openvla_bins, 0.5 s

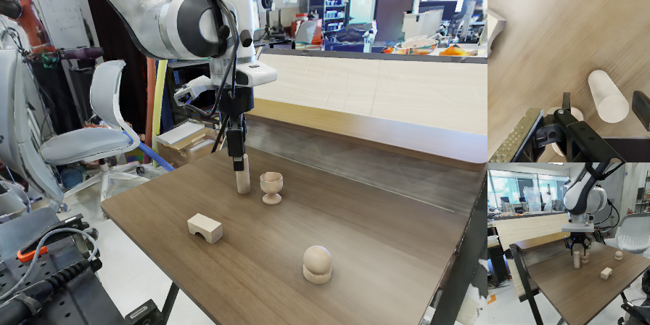R -9 -4 627, 6 90 43, 5 -43 90, 65. Camera 355, -7 -89 -44

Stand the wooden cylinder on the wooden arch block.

128 128 128 128 128 128 187
